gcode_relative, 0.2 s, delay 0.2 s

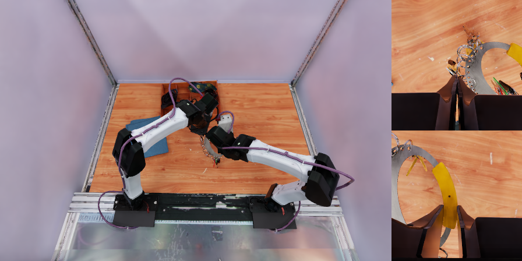R 238 -91 137, 70 4 -71, 15 -98 10, 18. L 284 7 155, 35 -21 -91, -37 -93 7, 2. Camera -167 19 944, 51 2 -86, 1 -100 -1

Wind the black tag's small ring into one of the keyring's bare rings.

T1 G91 G1 X0.0 Y-0.6 Z0.2 A0.1 B0.0 C0.0 S0.0
T2 G91 G1 X0.5 Y0.2 Z1.0 A0.1 B-0.2 C-0.1 S0.0
